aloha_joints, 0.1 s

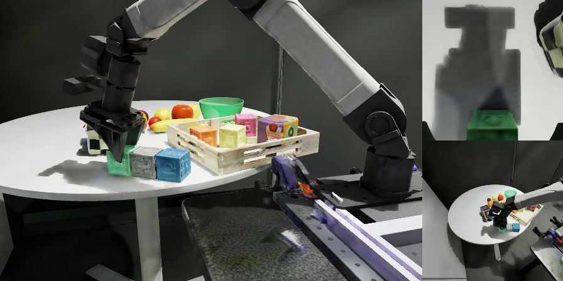R joints 49 137 109 -44 -3 -10, 321 374 44, 17 27 -95, 86 -51 0, 44. Camera -369 356 278, 93 -23 -29, -24 -97 0
[0.858, 2.388, 1.902, -0.763, -0.055, -0.170, 0.59]

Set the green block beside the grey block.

[0.858, 2.389, 1.897, -0.749, -0.054, -0.170, 0.00]
